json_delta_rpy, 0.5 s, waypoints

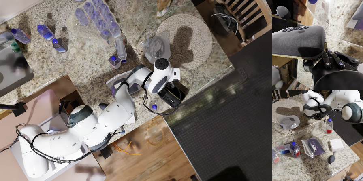R 767 -79 135, 7 -26 -96, -22 94 -27, 8. Camera 506 -128 1570, 6 9 -99, 84 -55 0

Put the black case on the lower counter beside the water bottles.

{"arm": {"position": {"x": -8.0, "y": -3.9, "z": 54.6}, "rotation": {"roll": 3.1, "pitch": 0.7, "yaw": -0.4}, "grip": 0.00}}
